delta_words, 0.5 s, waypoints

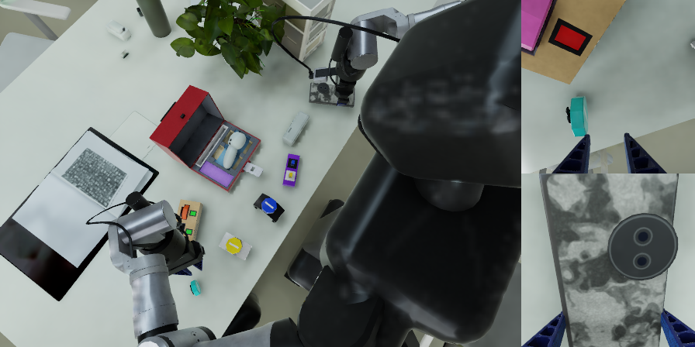R 274 878 541, -3 100 6, 11 -6 99, 75. L -191 837 -51, 20 92 -33, 91 -4 42, 30. Camera 918, 0 96 27, 100 0 0

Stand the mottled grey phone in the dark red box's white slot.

R left 94 up 66 near 82 tipaway 21 ccw 31 tipleft 18 close 41 L right 62 up 60 away 125 tipaway 11 cw 8 tipright 3 close 1
